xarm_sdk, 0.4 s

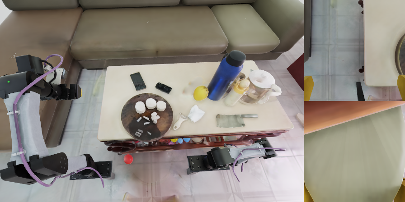R 102 -589 75, 43 -21 -88, -30 -95 8, 78. L 280 357 763, 48 -1 -88, 0 -100 1, 93. Camera -107 -3 1290, 53 -3 -85, -6 -100 0
right.set_servo_cartesian([102.3, -588.8, 75.0, 174.7, -27.9, -15.1])
right.set_gripper_position(715)
left.set_servo_cartesian([280.1, 356.9, 763.5, 179.5, -28.7, 0.4])
left.set_gripper_position(850)

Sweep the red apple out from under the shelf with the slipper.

right.set_servo_cartesian([102.7, -558.5, 65.2, 180.7, -26.4, -16.3])
right.set_gripper_position(357)
left.set_servo_cartesian([280.0, 356.8, 763.6, 179.5, -28.7, 0.4])
